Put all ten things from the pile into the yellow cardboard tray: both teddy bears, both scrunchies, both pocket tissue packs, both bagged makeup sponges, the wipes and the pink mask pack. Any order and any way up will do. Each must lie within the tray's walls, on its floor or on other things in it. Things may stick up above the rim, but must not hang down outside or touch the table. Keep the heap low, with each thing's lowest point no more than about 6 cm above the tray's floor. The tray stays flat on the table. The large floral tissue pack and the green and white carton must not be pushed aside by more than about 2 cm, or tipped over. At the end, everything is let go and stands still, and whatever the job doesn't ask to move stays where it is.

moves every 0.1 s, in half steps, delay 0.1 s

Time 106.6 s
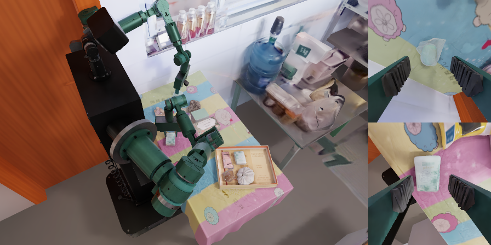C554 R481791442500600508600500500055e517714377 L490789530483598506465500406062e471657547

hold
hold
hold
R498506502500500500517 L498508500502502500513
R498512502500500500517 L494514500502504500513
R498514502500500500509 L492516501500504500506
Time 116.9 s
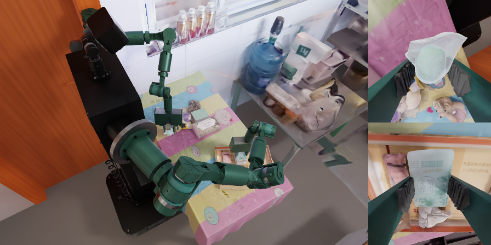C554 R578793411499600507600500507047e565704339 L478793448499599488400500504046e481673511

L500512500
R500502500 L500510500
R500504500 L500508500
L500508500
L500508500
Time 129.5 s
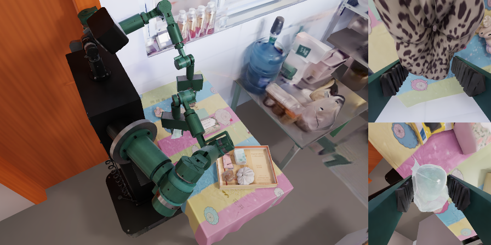C554 R494773433501600507599500486048e528714372 L505777502499600501401499486065e475652537

R537464483e541480491 L482468473
R512490497e516488501 L496490494
hold
hold
hold
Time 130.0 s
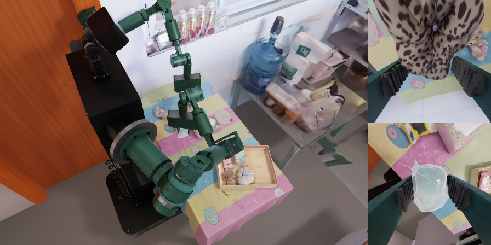C554 R499768431501600507599500485048e537711368 L504772498500600501401500486065e475646536

R510506497e506502494
R539520485496498502490e526504476
R578536469494494504490e551506453
R616548452494492504490e573504427
R645552436496490504490e585500406
R664548421496490504490e590492388
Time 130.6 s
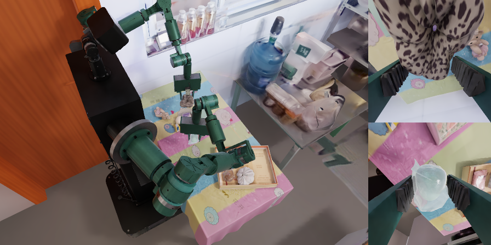C554 R522777421498600504600502493048e549711355 L504772498500600501401500487065e475646536

R675540408498492502490e587480378
R679528400502494500490e579470369
R672514396502494498490e567464372
R657500399504496496490e552458383
R633492411504496494490e539460398
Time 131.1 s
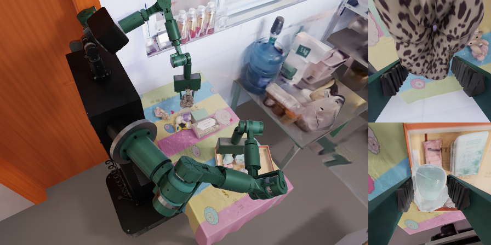C554 R566783396497600505600503502048e567705326 L504772498500600501401500487065e475646536

R601488429502498494490e525466424
R561492456502500496490e513478455
R523496484e505492480
R502500496
hold
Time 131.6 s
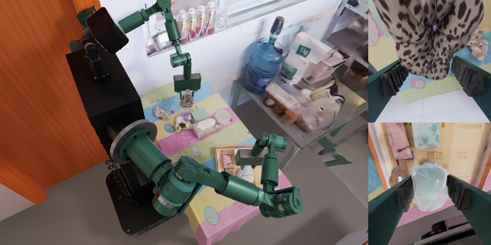C554 R580781386500600506600500503047e572699313 L504772498500600501401500487065e476646535

hold
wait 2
L499506490e502504496
L492520465500502498490e509516481
L481536434498506496490e517532463
L467548401494508496490e522544447
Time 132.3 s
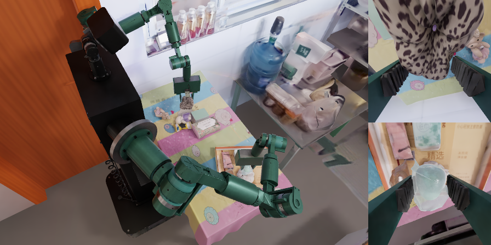C554 R580781386500600506600500503047e572699313 L502776491502600501401502487064e477650531

L453554374490510497490e523554433
L438552357488512499490e519560427
L426544354484512501490e513560429
L423534364482510503490e508554438
L431524391486506503490e503542450
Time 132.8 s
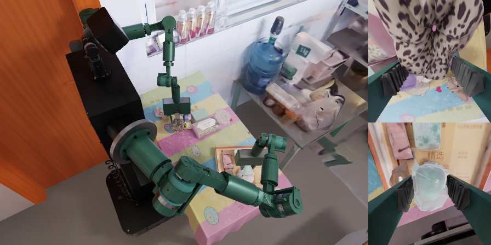C554 R580781386500600506600500503047e572699313 L488787460502599490400502494064e481662517

L455512433492504501490e500526468
L482504475e501510488
L496500496
hold
hold
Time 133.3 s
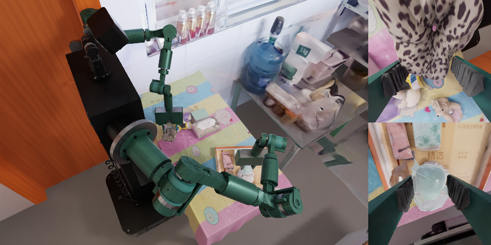C554 R580781386500600506600500503047e572699313 L479790447500599484400500497064e482668510

hold
R500506500 L500508498
R500516500 L500514498
R500520500 L500516500
R500518500 L500516500
R500518500 L500516500
R500520500 L500516500
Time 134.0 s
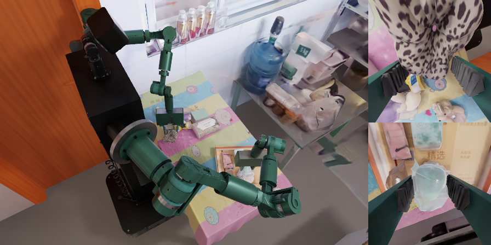C554 R580785386500600507600500502047e571701313 L480793448501599485400501496064e481670510

R500518500 L498516500
R500512500 L498512500
R498512500 L500510500
R500514500 L500510500e495516508
R500512500 L500510500e495518508
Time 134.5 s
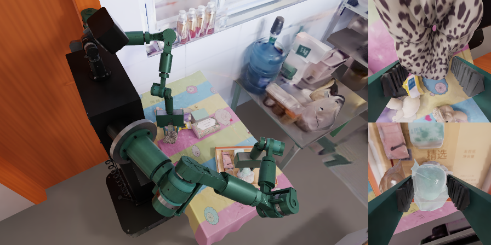C554 R580789386500600507600500502047e570702314 L480797447501599485400501497064e481673510

R500510500 L498510498
R500510500 L500508500
R498510500 L500508500
R498508500 L500508500
R500508500 L500506500
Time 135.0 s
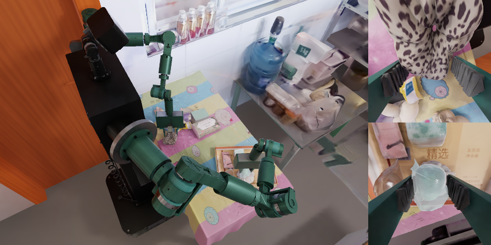C554 R580791386500600507600500502047e569704314 L480799447501599484400500497064e480676510

R500506498 L500504500
R500506498 L498504500
R500506500 L500504500
R500506500 L500506500
R500504500 L500504500
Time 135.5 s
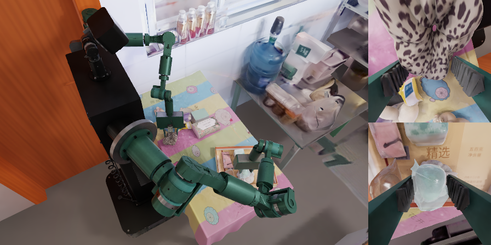C554 R580793386500600507600500502047e569704314 L480800447501599484400501497064e480677510

R500504500 L498504500
R500506500 L500504498e495512508
R500506500 L500504500e495512508
R500506500 L498504500
R500504500 L500504500
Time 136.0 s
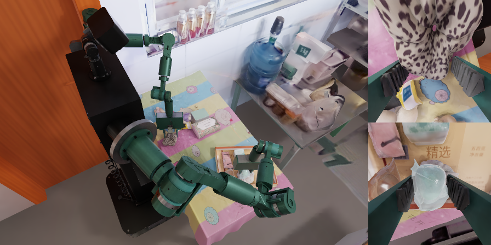C554 R580794386500600507600500502047e568705314 L480801447501599484400500497064e480679510

R498504500 L500504500
R500506500 L500504500
hold
hold
hold
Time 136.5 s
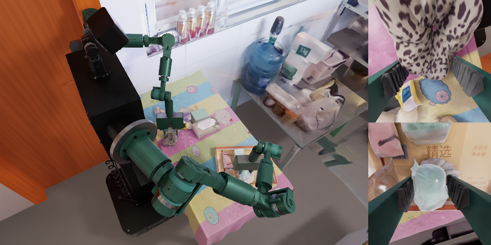C554 R580795386500600507600500502047e568705314 L480802447501599484400500497064e479680510

hold
hold
R500500500500500500516 L500502500500500500516
R500500500500500500516 L500502500500500500516
R500500500500500500513 L500500500500500500513
hold
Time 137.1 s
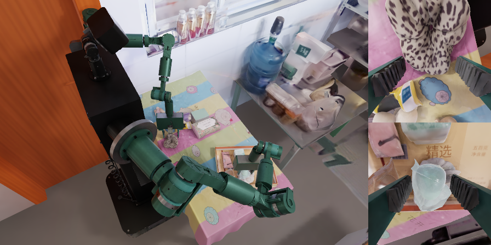C554 R580795386500600507600500502062e568705314 L480802447501599484400500497079e479680510

hold
hold
hold
R498474498 L500476504
R498450498 L499450508
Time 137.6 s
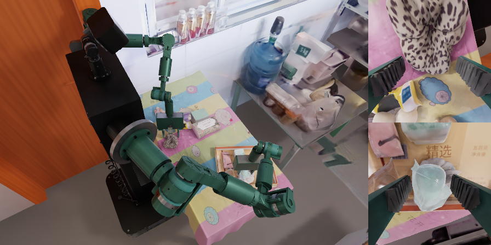C554 R579794386500600506600500503062e569704314 L479801447501599484400500498079e480678511

R498442498 L505440514
R496440502 L505440518
R481446509 L508446529
R469450516 L513450539
R479472511 L510472527
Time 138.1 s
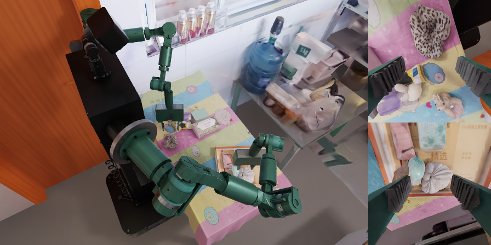C554 R577781387500600506600500502062e571700313 L481787452501599484400500497079e481668516

R494492504 L503492508
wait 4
L502500502500498500500e500500502
L504500506500490502500e500500504
L507500513502478504500e500500506
L511502519504466504500e500500506
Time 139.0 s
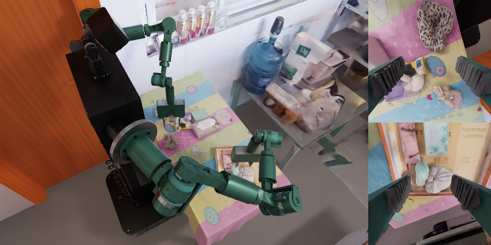C554 R575778389500600507600500503062e572699314 L482785456501599485401499489079e481664520

L514502523506456504500e497500508
L516500527506450506500e497498510
L518500531505446508500e497498512
L518500535508440507500e497498514
L516498535508438507500e497498514
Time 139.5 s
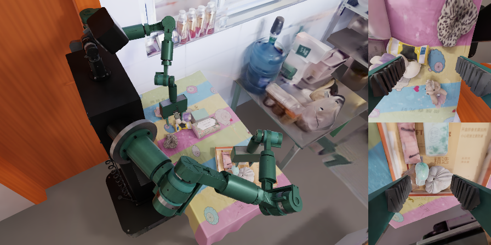C554 R575778389500600507600500503062e572699314 L486785463501600491418496443079e480664523

L514498535506438506500e497496514
L513498537508436507500e497498514
L512498535508440507500e497498512
L508498531506444504500e497498512
L506498528506448504500e497498512
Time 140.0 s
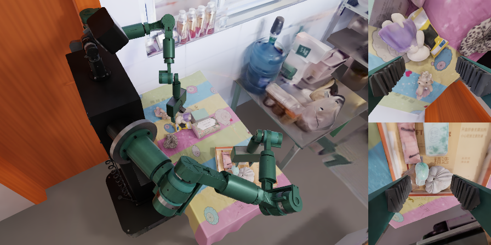C554 R575778389500600507600500503062e572699314 L489785472498600497462497408079e479664526

L506498525506454504500e497498510
L505498520504462502500e497498508
L503498514504474502500e497498508
L503498508502486502500e500500504
L502500502500494500500e500500502
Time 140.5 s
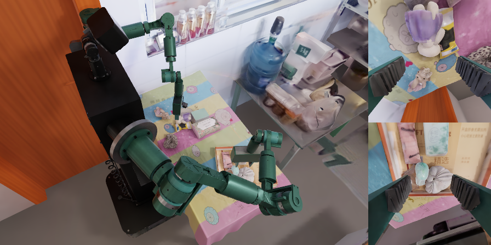C554 R575778389500600507600500503062e572699314 L490784476496600500491500400079e479663527

hold
hold
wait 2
L508502501500496500500
L514506501498492498500
L518508499498492498500
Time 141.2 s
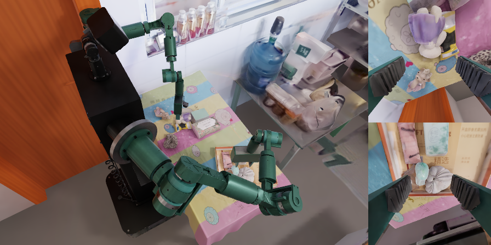C554 R575778389500600507600500503062e572699314 L492784477497600500495500400079e479664528

L518508499498492498500
L516508499498492498500
L516508499498492500500
L516508499498492500500
L514510499498492498500
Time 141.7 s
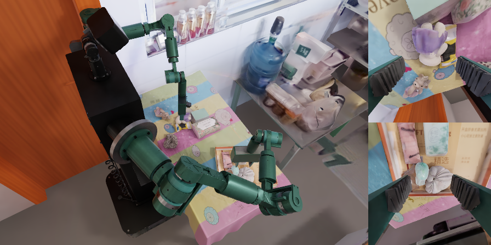C554 R575778389500600507600500503062e572699314 L496786477498600498501498400079e479666528

L514512499498492498500
L512512499500494498500
L508514499500496500500
L504516500
L502514500500498500500
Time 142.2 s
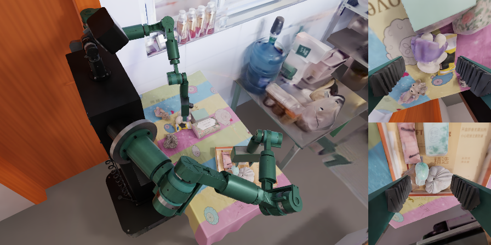C554 R575778389500600507600500503062e572699314 L499790477500600497507497400079e478669527

L502512498
L500512498
L500512500
L500510500
L500510500
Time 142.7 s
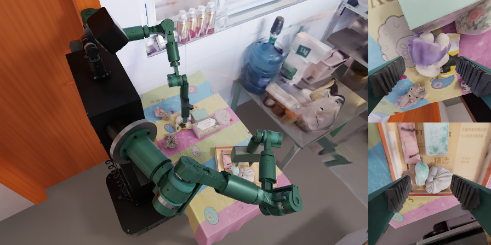C554 R575778389500600507600500503062e572699314 L499793476500600497508497400079e478671526

L500510500
L498508500
L500506498
L500506500
L500506500
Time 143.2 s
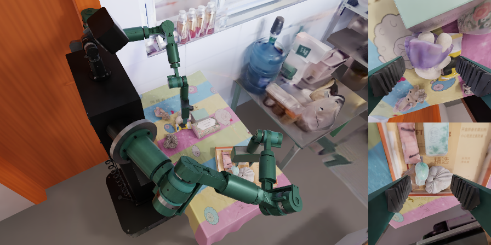C554 R575778389500600507600500503062e572699314 L499795476500600497508497400079e478672526

L498506500
L500504500
L500504500
L500504500
L500506500
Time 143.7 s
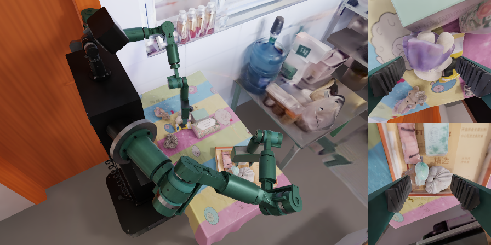C554 R575778389500600507600500503062e572699314 L499796476500600497508497400079e478673526

L500506500
L500504500
L500504498
L500506498
L500506500
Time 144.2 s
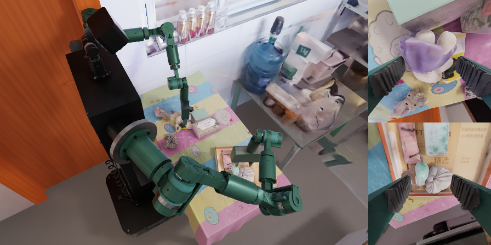C554 R575778389500600507600500503062e572699314 L499797476500600497508497400079e478674525

hold
hold
hold
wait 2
L500500500500500500460
L500500500500500500460
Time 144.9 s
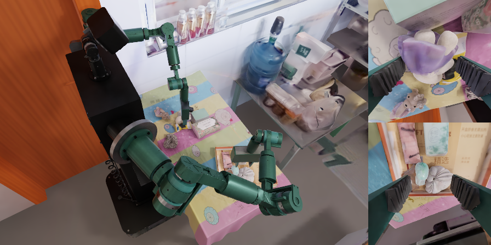C554 R575778389500600507600500503062e572699314 L499797476500600497508497400071e478675525

L500500500500500500460
L500500500500500500460
L498500500500500500460
L500500500500500500460
L500500500500500500460
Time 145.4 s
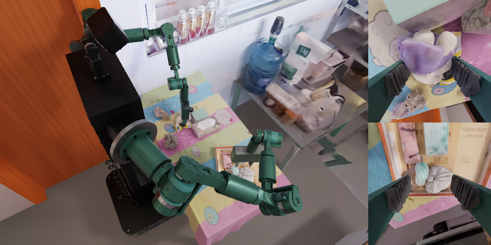C554 R575778389500600507600500503062e572699314 L500798476500600497508497400059e478674525

L490476499
L482452501
L475434512
L468424528
L463422542
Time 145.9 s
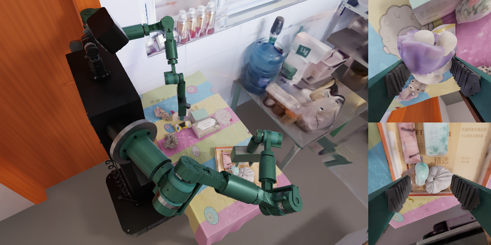C554 R575778389500600507600500503062e572699314 L493785478499600497508497400059e477666531

L462424551
L480456533
L499488510
hold
hold
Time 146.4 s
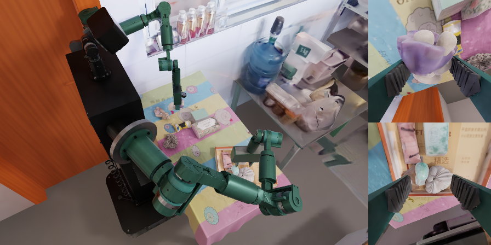C554 R575778389500600507600500503062e571700316 L489776486500600498508498400059e474657540

hold
R494504506e497504508
R472516524498500502500e490516529
R442530548e480530557
R413540572498498504500e466540580
R386544588496498506500e451548601
R361540599496498506500e436548616
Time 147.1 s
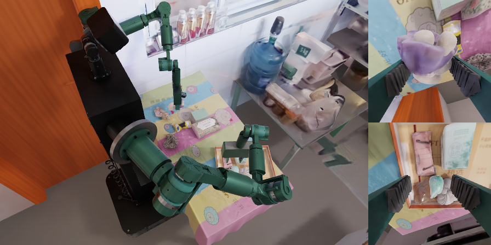C554 R558786402498600504600502502062e564706331 L489776486500600498508498400059e474657540

R340532603e421544621
R328522602498496502500e407536622
R323508598e395526619
R325494590502496498500e390514611
R334482579504496496500e393504597
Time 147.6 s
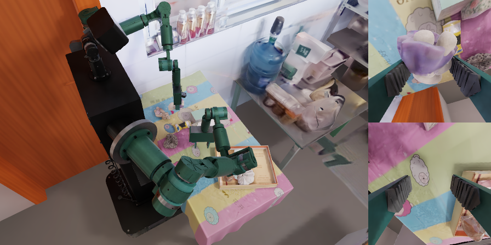C554 R515791428497600503600503504062e542714359 L489776486500600498508498400059e474657540

R351474566504496496500e400494581
R374470553504496496500e411490566
R407474538504496496500e433490545
R446484522e462492525
R479494509e485496509
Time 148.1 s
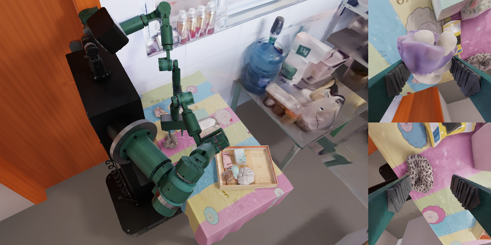C554 R487785440500600506600500506062e522714375 L489776486500600498508498400059e474657540

hold
hold
hold
hold
R500508502500504500488
R498516504500506500488
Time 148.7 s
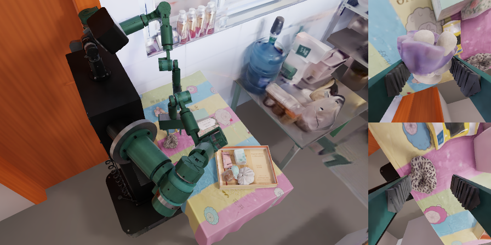C554 R486785440500600506600500506059e520713376 L489776486500600498508498400059e474657540

R498518504500506500494
R496518504
R496518506500504500500
R496518506500506500500
R498512504
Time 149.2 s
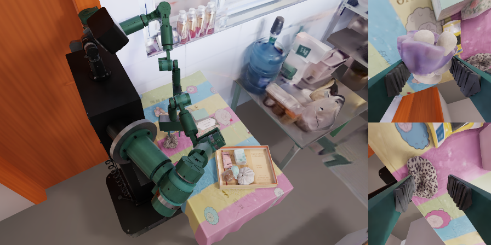C554 R486790441501600505600499501051e518714376 L489776486500600498508498400059e474657540

R498512502
R500516502
R500518500
R500518500
R500516502
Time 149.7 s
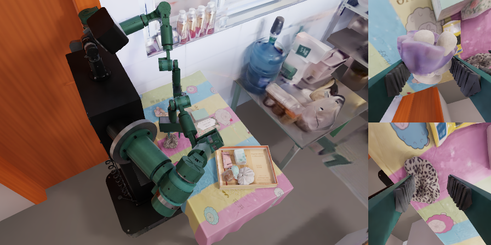C554 R486795442501600505600499499051e517715376 L489776486500600498508498400059e474657540

R498514502
R498512500
R500512500
R500510502
R500510502
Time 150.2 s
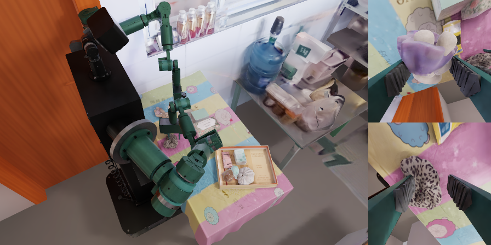C554 R486798442501600505600499499051e516716376 L489776486500600498508498400059e474657540

R498508500
R500508500
R500508500
R500506502
R500506502
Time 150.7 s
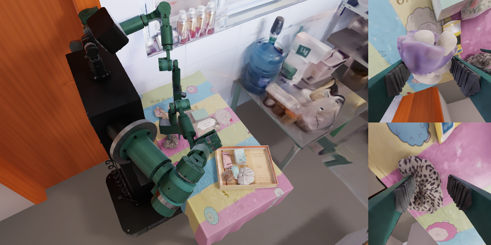C554 R485800442500600505600500500051e515716376 L489776486500600498508498400059e474657540

R500506500
R500504500
R500504500
R500506500
R500506502
